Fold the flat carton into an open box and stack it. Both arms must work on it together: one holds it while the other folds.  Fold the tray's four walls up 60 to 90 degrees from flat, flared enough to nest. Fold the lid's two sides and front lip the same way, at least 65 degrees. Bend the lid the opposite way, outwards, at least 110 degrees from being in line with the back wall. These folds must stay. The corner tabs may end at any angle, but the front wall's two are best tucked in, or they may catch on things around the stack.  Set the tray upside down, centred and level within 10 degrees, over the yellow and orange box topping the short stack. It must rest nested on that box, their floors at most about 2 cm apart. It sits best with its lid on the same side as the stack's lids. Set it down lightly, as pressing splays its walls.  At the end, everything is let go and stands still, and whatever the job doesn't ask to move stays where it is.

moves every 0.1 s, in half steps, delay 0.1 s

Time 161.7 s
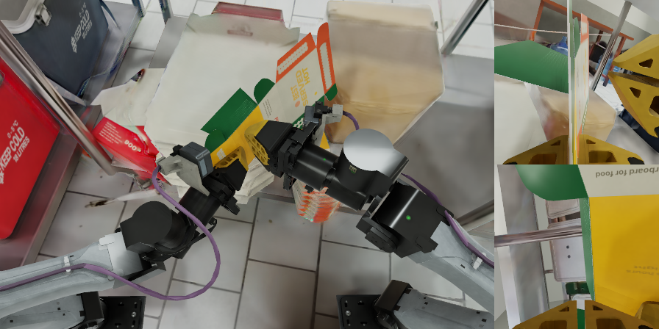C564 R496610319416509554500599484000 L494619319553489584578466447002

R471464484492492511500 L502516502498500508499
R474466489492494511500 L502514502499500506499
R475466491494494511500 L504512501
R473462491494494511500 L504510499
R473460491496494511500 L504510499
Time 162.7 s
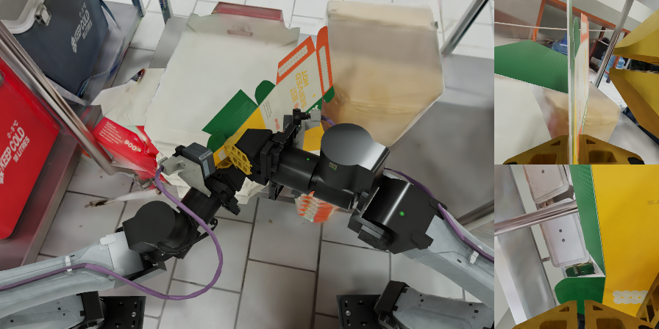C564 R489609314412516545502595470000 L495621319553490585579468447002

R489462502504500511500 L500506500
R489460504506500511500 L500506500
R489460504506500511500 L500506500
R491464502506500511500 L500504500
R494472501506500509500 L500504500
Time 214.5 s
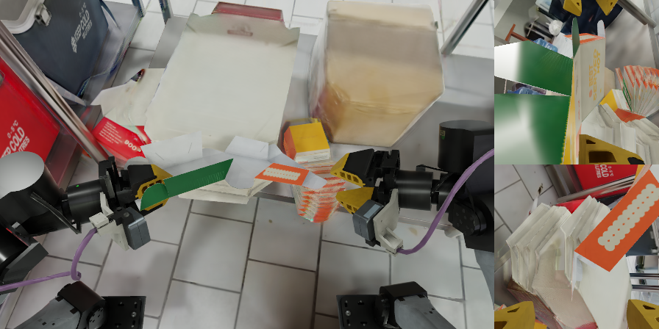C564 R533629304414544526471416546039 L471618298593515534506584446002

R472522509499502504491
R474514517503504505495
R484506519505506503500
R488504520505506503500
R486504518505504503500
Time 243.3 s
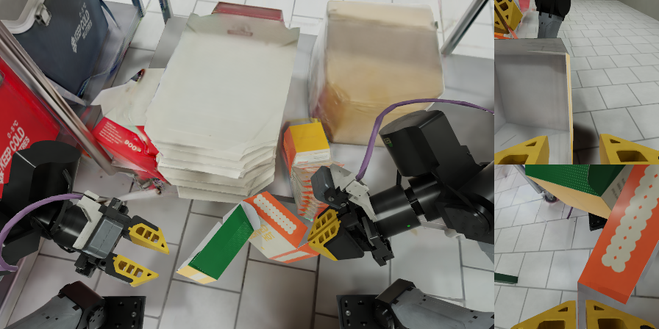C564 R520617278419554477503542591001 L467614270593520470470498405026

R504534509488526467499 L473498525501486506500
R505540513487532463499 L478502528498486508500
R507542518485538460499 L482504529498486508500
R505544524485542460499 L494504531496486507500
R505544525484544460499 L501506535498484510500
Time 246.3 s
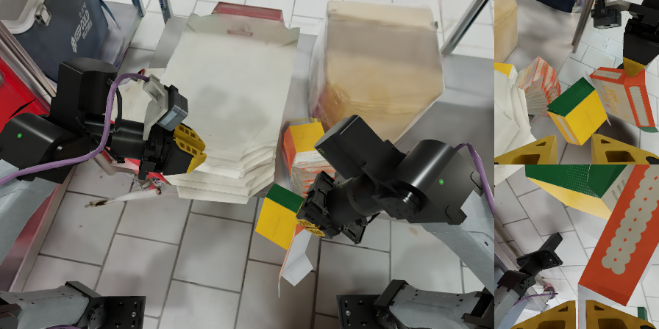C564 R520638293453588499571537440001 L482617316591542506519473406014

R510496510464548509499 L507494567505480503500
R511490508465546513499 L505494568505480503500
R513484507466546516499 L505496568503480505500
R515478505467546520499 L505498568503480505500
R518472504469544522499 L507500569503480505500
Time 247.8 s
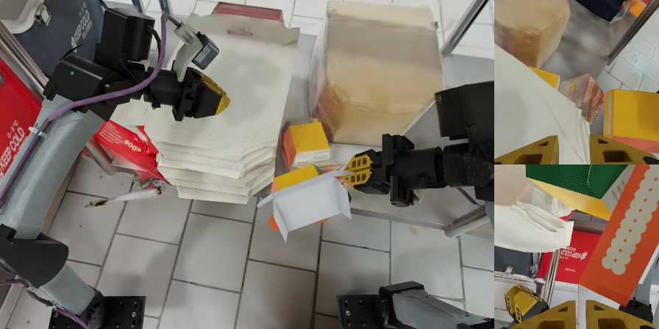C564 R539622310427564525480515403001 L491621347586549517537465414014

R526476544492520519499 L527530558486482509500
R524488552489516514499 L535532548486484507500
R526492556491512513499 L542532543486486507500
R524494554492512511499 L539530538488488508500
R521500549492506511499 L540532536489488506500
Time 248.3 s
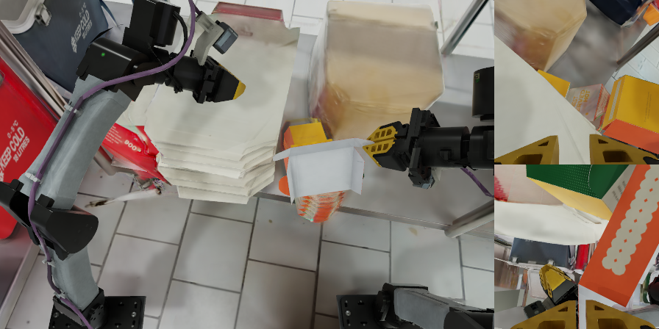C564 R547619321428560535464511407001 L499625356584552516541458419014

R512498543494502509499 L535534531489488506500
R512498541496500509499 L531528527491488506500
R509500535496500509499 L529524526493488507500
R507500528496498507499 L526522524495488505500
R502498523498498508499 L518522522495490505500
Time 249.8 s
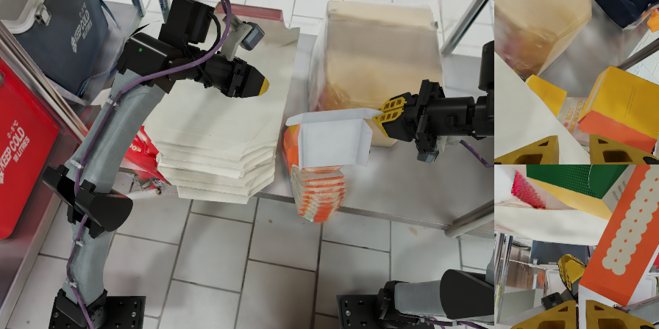C564 R552620334427558537460508409001 L508630360583554514544451425014

R498502502497498505499 L507516518503492505500
R498502498 L507514518503494505500
R497502495 L505510513504496503500
R499504496 L504506511
R499504496 L499498506
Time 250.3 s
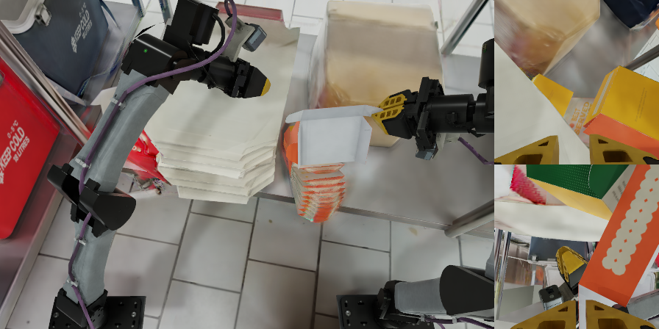C564 R552620334426556536461507408001 L509633362581556516548452426014

R499504496 L500494502
R500504498 L500494500
R500504498 L500494500
R500504498 L500494500
R500504498 L498492498
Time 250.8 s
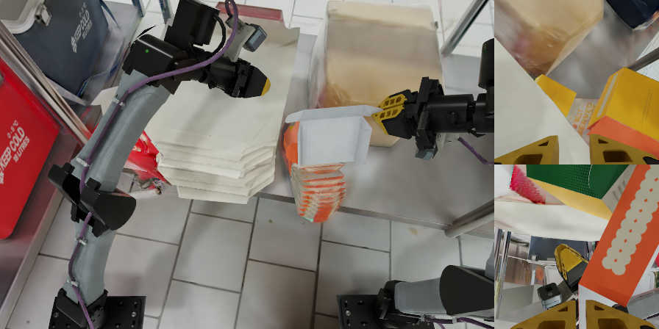C564 R552620334426556536461507408001 L509633363581556517548453426014

L498492498
L498492498
L498490498
L498490498
R504502511 L498490498
R507506524498500502499 L498490498
R513516547497500504499 L498490498
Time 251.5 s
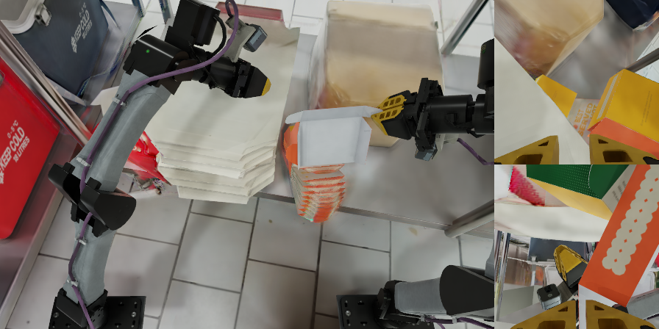C564 R552621335426557535461506408001 L509634363581556517548453426014

R517524569499500506499 L498490498
R515530576501500506499 L498492498
R515530578505498507499 L498496498
R511530576509496506499
R510532573509496504499 L499502496
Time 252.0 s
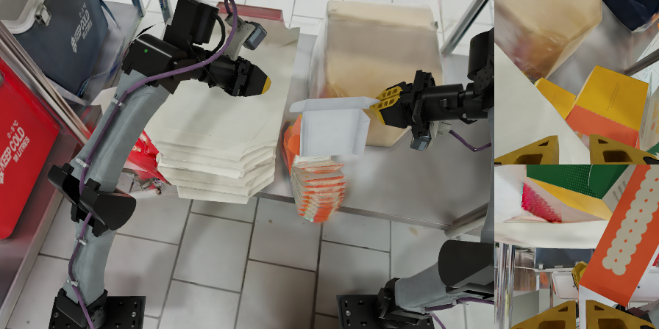C564 R555629346423556532460497408001 L509632363581555518548453426014

R507524558512496502499 L499504496
R502522549510494502499 L499506496
R502522543510494502499 L499506496
R500524541506494501499 L498506498
R500522539506494501499
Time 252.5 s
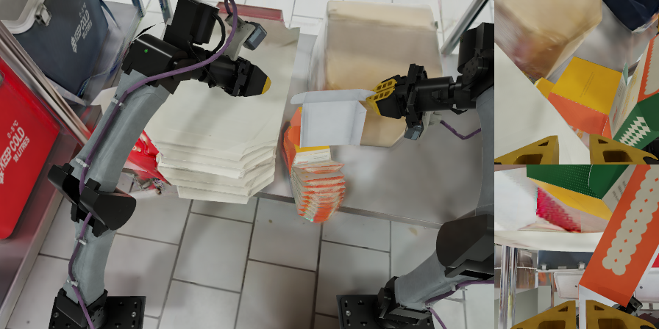C564 R556634354422554531462499408001 L509633363581556517548453426014

R500518533506496501499 L498496498
R498512528506496499499 L501496496
R497510526508496500499 L501496496
R496512528506494499499 L498496498
R496516530506494499499 L498496498
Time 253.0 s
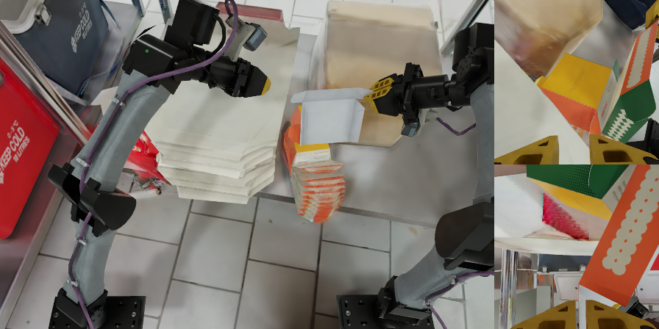C564 R557637356422554531463499407001 L509633363581556517548453426014

R497512526504496499499 L498496498
R496502520506496499499 L501496496
R497496516508496500499 L500498498
R497496516508496500499 L498498498
R497496516508498500499
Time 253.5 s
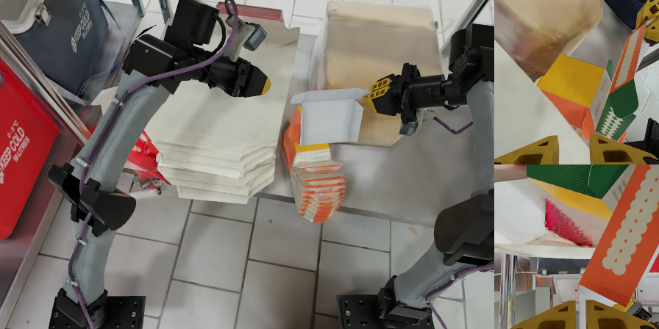C564 R557639358422555530463498407001 L509633363581556517548453426014

R497496516506498499499
R497496514506498499499
R496498509 L502506500
R495500503 L502506500
R494498501
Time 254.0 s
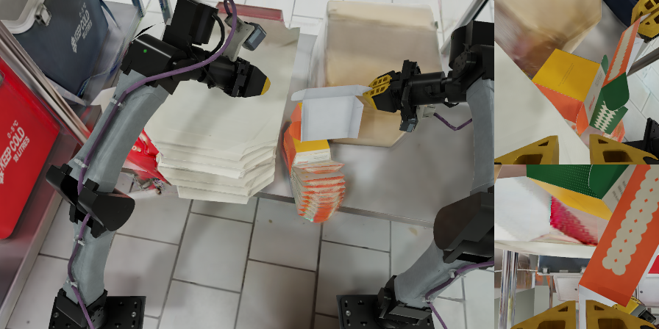C564 R557639360422554531464501407001 L509632362581556517548453426014

R496500499
hold
hold
hold
R498508502
R497514504500500502499
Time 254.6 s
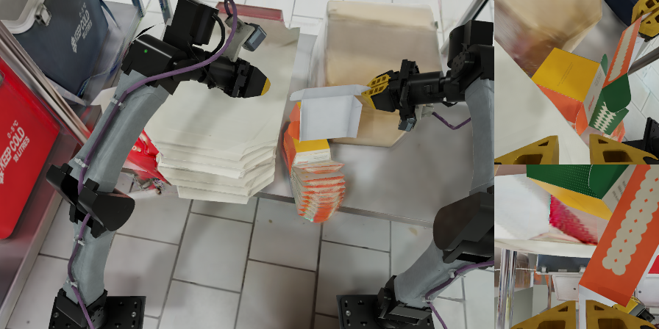C564 R557639360422554531464502407001 L509633362581556517548453426014

R495524505
R493536505
R491538504497500504499
R491534504
R494530501503502505499
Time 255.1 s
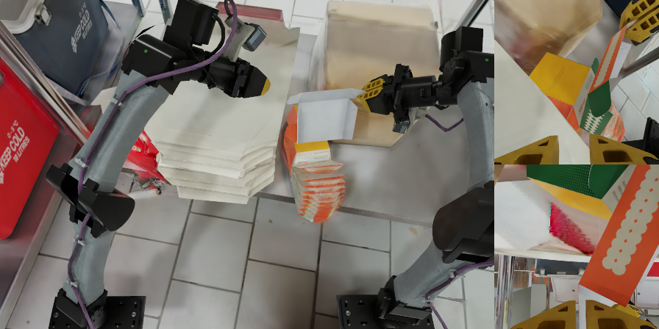C564 R555645362421553530466501406001 L509633362581556517548453426014

R494528499
R496524491505502503499
R496510487510500502499
R498504481512500502499
R500504480514500501499
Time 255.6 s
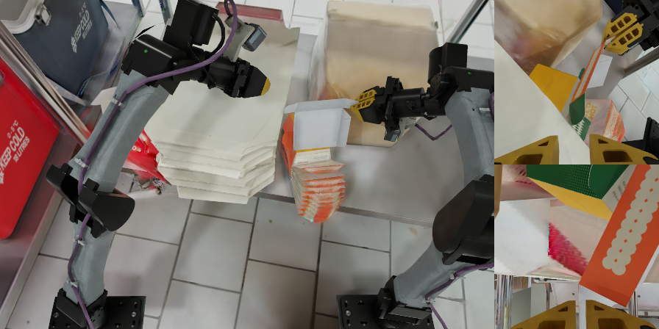C564 R555654362420552529466500406001 L509633362581556517548453426014

R500508478514500501499
R504508478516500501499
R504506478518500502499
R505506476518500502499
R505504475520500500499
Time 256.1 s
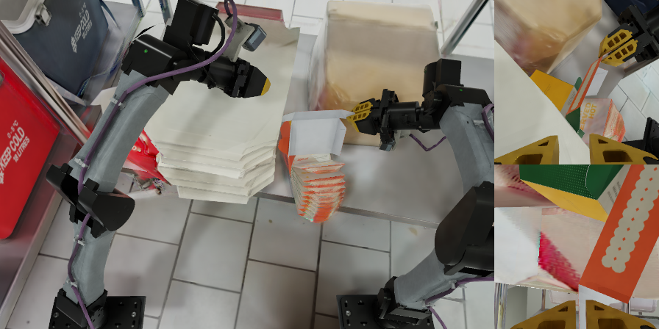C564 R554660358418549530467504406001 L509633362581556517548453426014

R509506475520500500499
R509508473520500500499
R511508476518502500499
R510504482516502499499
R509500484515502499499
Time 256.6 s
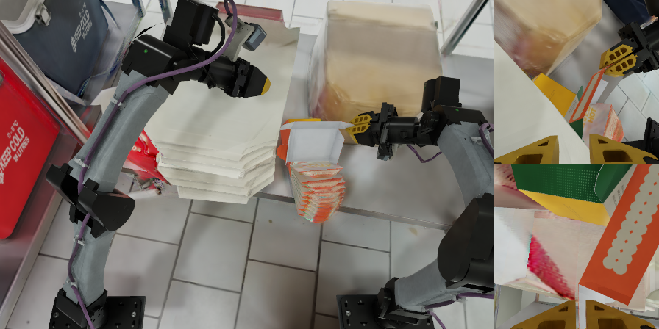C564 R554663353418546533468511406001 L509632363581556517548453426014

R509500485515502499499
R510502482515502499499
R510502482513502498499
R508504481511502498499
R507506483510502500499
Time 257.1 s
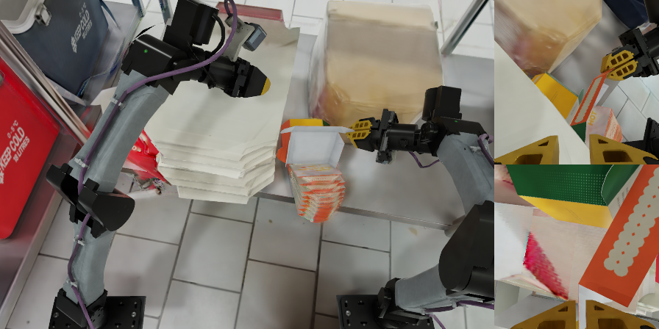C564 R554665352417543536469517407001 L509632363581556517548453426014

R507504483506502499499
R507502487
R508500489
R508500489
R506500489
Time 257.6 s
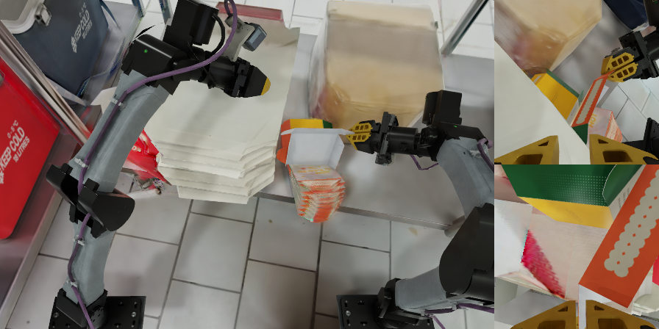C564 R554665351416541536469519407001 L509632363581556517548453426014

R506500489
R506500491
R505500495
R504500499
hold
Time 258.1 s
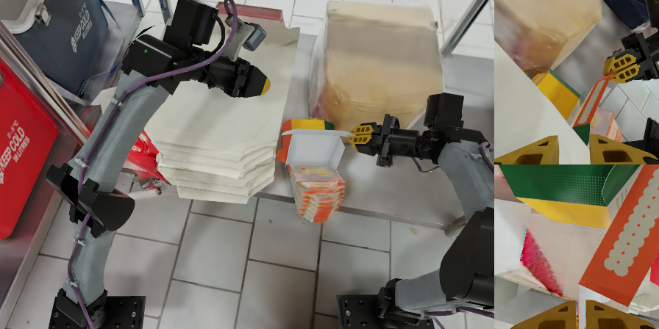C564 R555665350417541537468519407001 L509632363581556517548453426014

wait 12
R499496504498498500499
R498494508496496497499
R499488514493494496499
R498484520488492498499
R498492522484490499499
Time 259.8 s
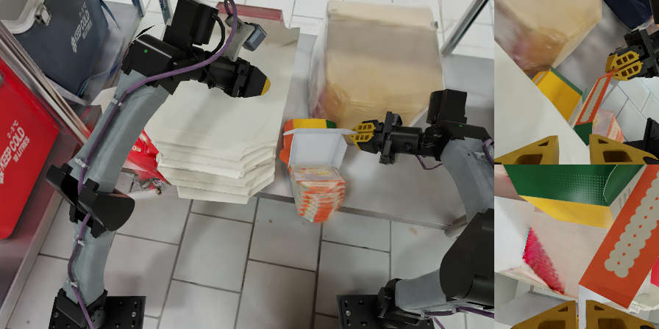C564 R556662352418544537470521407001 L509632363581556517548453426014

R495500517480490498499
R493504515478490500499
R491504515476488499499
R489506514476486499499
R487508514476486499499
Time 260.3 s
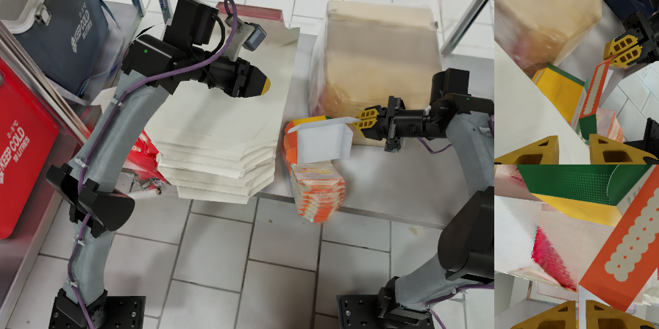C564 R557659357417548530474515405001 L509632363581556517548453426014

R487512504478488500499
R487512504478490500499
R487512504478488500499
R486512507478490500499
R487514505480490500499
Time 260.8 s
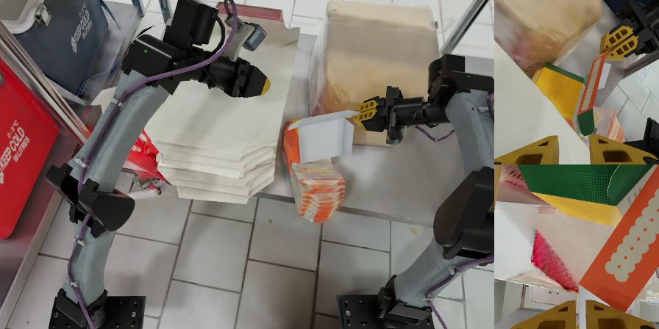C564 R557658360417551522479509403001 L509632363581556517548453426014

R487516504478490500499
R487514502482492500499
R488516498484494501499
R487518493485496503499
R489516496487496504499
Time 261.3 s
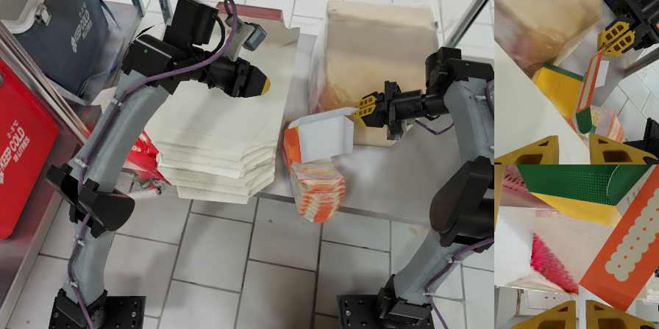C564 R557658361417554518482505402001 L509632363581556517548453426014

R488516498489496504499
R488516500489496504499
R488512500489496502499
R492506500493498503499
R496500499
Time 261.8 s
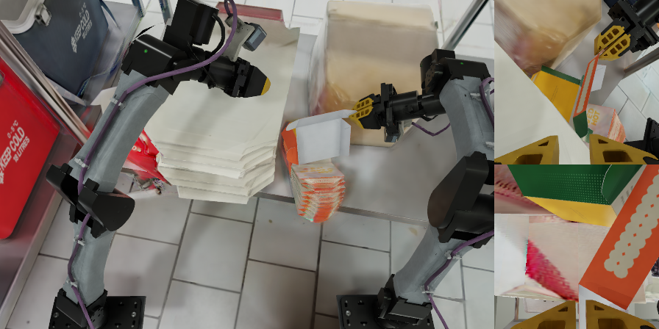C564 R555660361417554514484500401001 L509632363581556517548453426014

hold
hold
hold
L507508495501498506495
L512516490504496513495
L520528482506496522500
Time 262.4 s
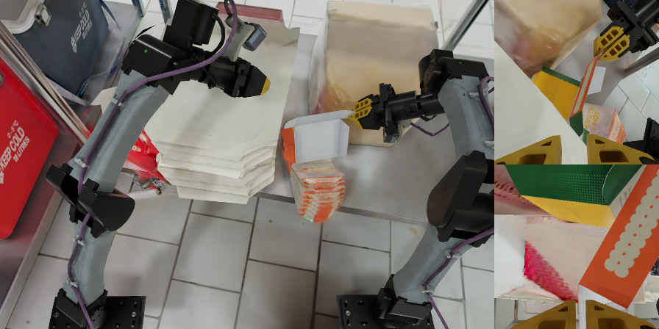C564 R555660361417554513484500401001 L510633362581556517548453426008

L521534478509494528500
L511534484509492528500
L504538493509492528500
L496542499509492528500
L494540499509492528500
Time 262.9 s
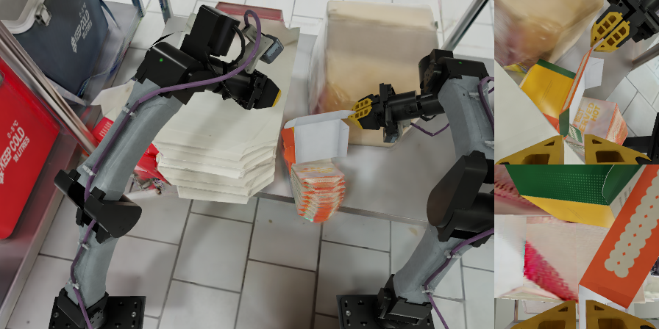C564 R555660361417554513484500401001 L514635357575563521553462424008

L498542498509494526500
L498538498507494524500
L496536497507494524493
L495538497505494525493
L493538496505496524500
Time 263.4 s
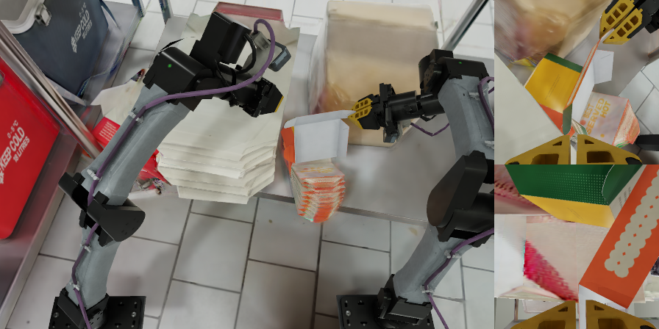C564 R555660361416553513484500401001 L516638355569568524557469424000

L492532500504496519500
L491534504503496517500
L491528506501496515500
L491526506502498513500
L491522504502498513500
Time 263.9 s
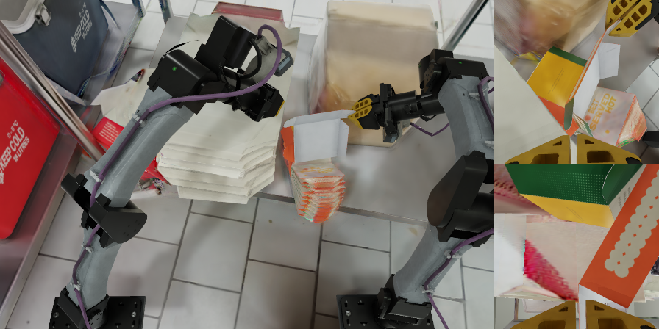C564 R555660361416553514484500401001 L516639354566570526559472424000

L493522505502498513500
L495520505502498511500
L499518504500500508500
L500520502
L500516502
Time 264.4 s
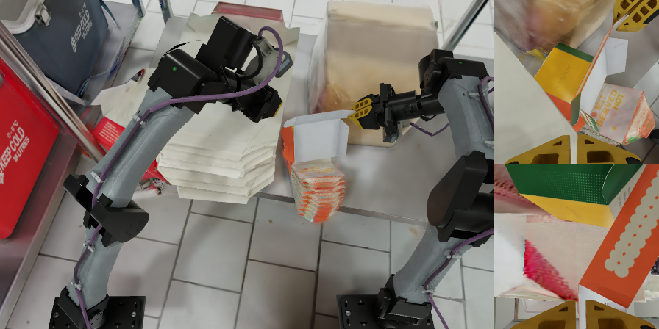C564 R555660361416553514484500401001 L515641355563573527560476424000

L500506500
hold
hold
hold
L502496500
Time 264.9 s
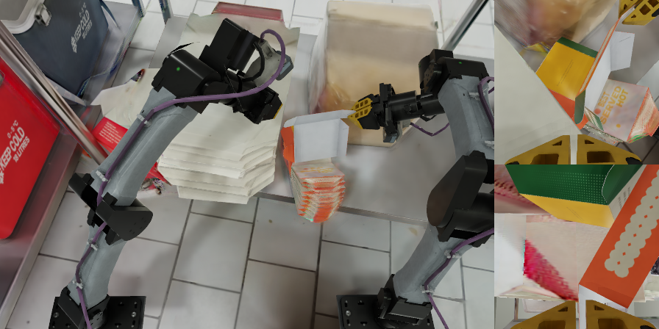C564 R555660361416553514484500401001 L515643355562574526561477424000

L502494500
R499504496502502500499 L502496500
R499508494504502501499 L502494500
R500512488508504502499 L502496500
R499502485512506502499 L502496500
R499492485518506504499
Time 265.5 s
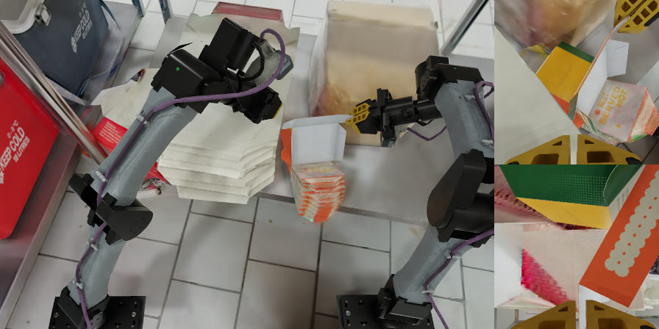C564 R554665359416552513483498401001 L515642355562574527561477424000

R500488488520508502499
R502488488522506502499
R504488489524506503499
R506490489526504501499
R504492489526504501499
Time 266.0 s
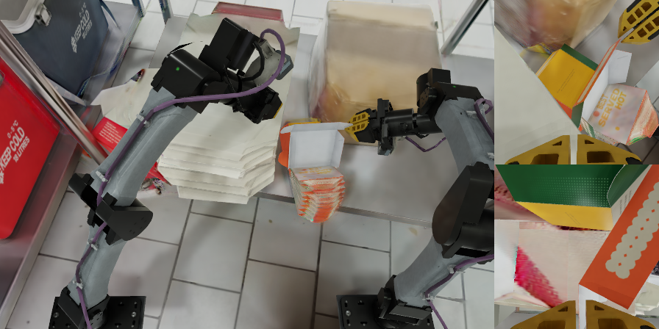C564 R554666355415548520481506402001 L515642355562574527561477424000

R504492489526502501499
R504492489527502499499
R504492491527502499499
R504490491527502499499
R504492491529500500499
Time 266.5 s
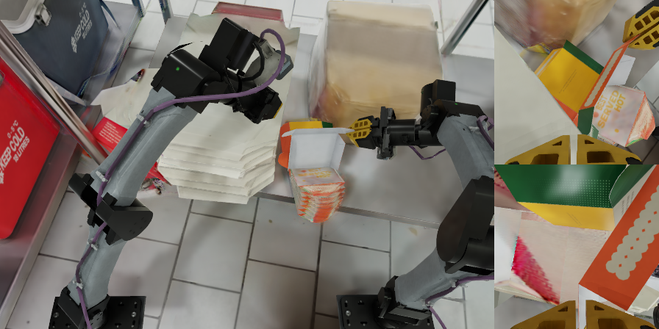C564 R555666353414543527479517404001 L515642355562574527561477424000

R504492489529500500499
R504492489527500499499
R504492491523500498499
R503492495519500498499
R503492496515500497499
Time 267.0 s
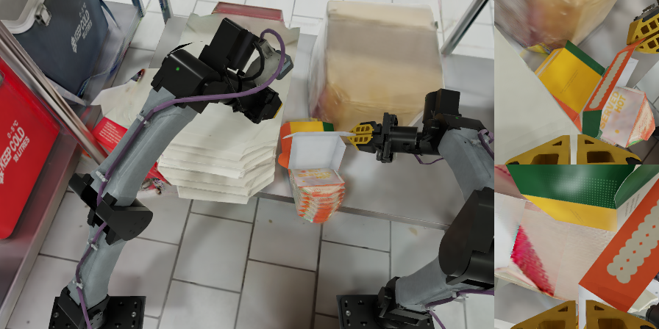C564 R555667351413539531478526406001 L515642355562574527561477424000

R501492496511500496499
R501492494509500496499
R501492494509500496499
R501492496509500496499
R502496498507500497499
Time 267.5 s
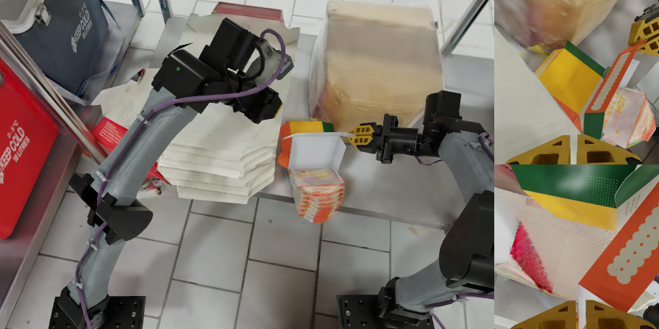C564 R555666350413538532478529407001 L515642355562574527561477424000

hold
hold
hold
hold
hold
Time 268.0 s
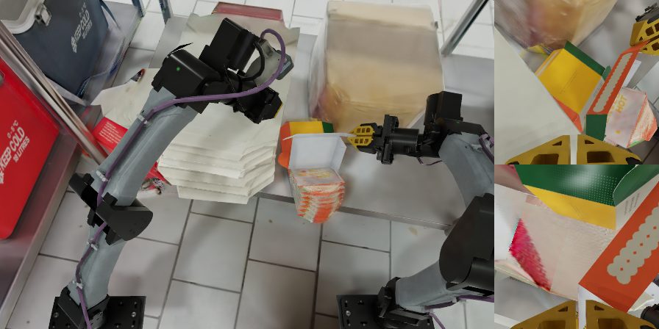C564 R555666350413538532479531407001 L515642355562574527561477424000

hold
hold
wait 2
R500498500505500497499
R500496500511498498499
R500494500517496497499
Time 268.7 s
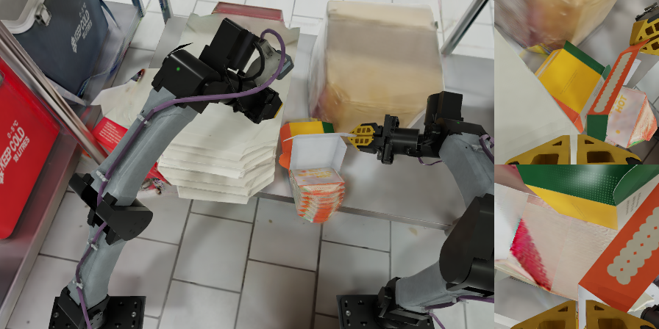C564 R555665350413538533479532408001 L515642355562574527560477424000

R500494500521496496499
R498494502525494497499
R498492502529494498499
R497490504531494498499
R498490502533492498499
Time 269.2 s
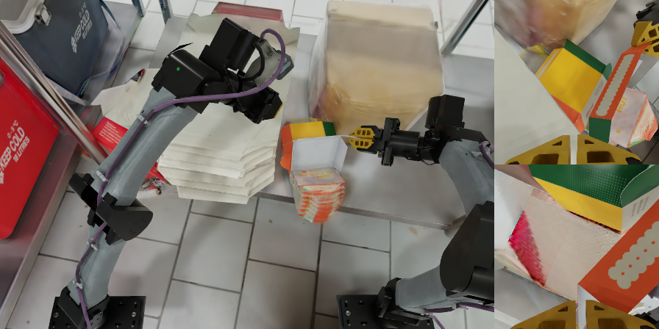C564 R555665349414536536482545413001 L515642355562574527560476424000

R497490504535494501499
R497490504534494503499
R497490504534494505499
R499488506534494505499
R499488506536494505499
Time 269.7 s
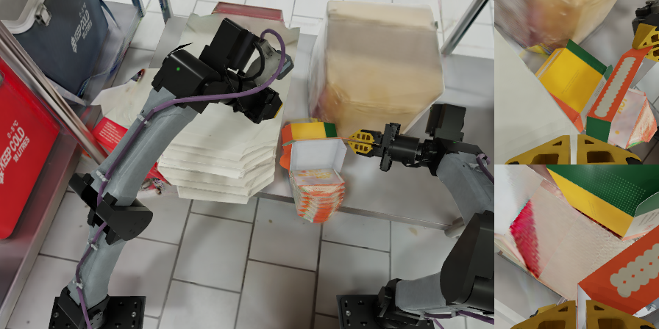C564 R555666349414531540484559421001 L515642355562574527560476424000

R497488505536494503499
R497486505536494503499
R497486505534494505499
R497486505532494504499
R497486504532494504499
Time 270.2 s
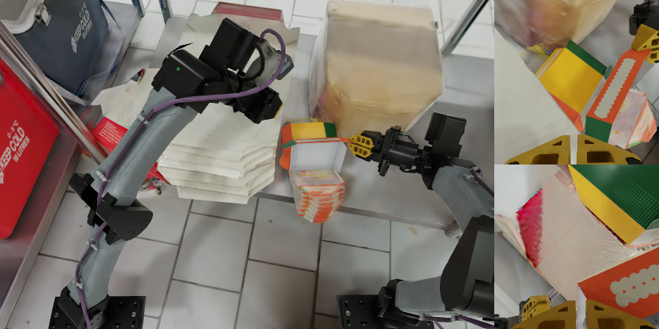C564 R555667348413523544486574434001 L515642355562574527560476424000

R497486504530494504499
R497486504528494504499
R497484504525494505499
R497486504525494505499
R500486502524494505499
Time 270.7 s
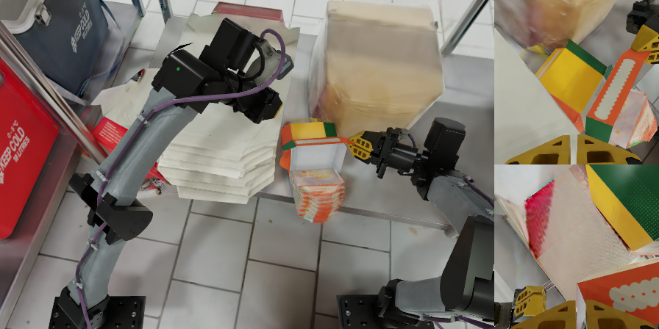C564 R555667348413516546486582445001 L515642355562574527560476424000

R499488504522494504499
R499490504516494503499
R499494504507496504499
R499500504
R499504504
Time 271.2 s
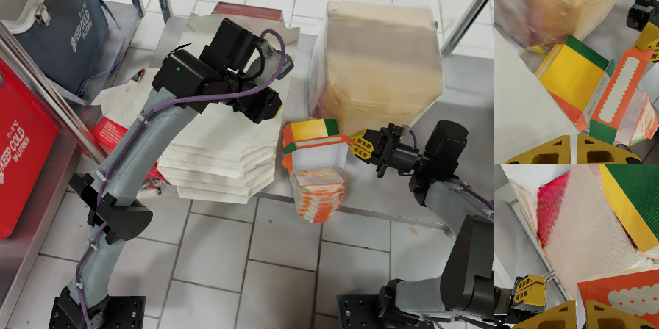C564 R555665348412511547486587453001 L515642355562574527560476424000

R500504502
R500506502
R500506502
R498504502
hold
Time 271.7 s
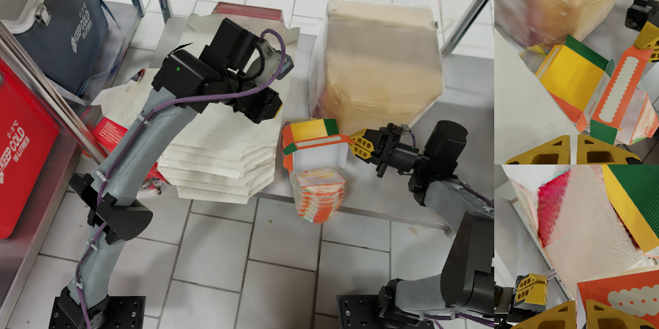C564 R555665349412510546485587453001 L515642355562574527560476424000

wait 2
R500502500
R500504500
R500508500
R502508502502498500499
R502510502
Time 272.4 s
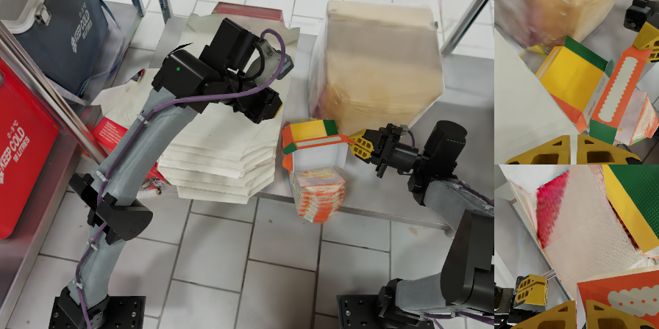C564 R555666349411510545485586452001 L515642355562574527560476424000

R504510503504496501499
R504506501506498499499
R504506499508498500499
R502502498508498500499
hold
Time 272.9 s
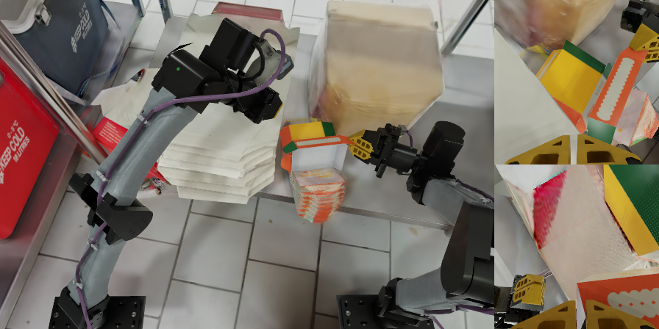C564 R555667349410508544485588454001 L515642355562574527560476424000

hold
hold
hold
hold
hold
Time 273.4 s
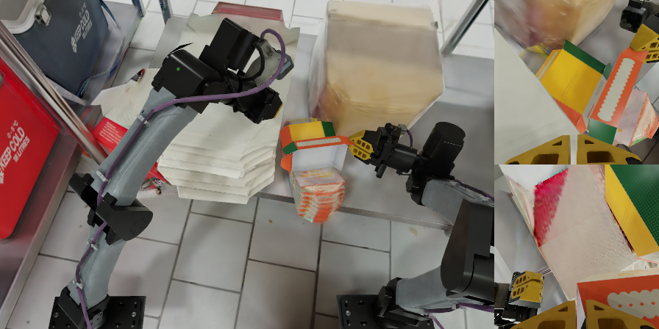C564 R555667349410507543486588455001 L515642355562574527560476424000

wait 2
R500500502
R497500504498502502499
R496500507495504505499
R498500512495504505499
R497500514495506505499
R499498516495506505499
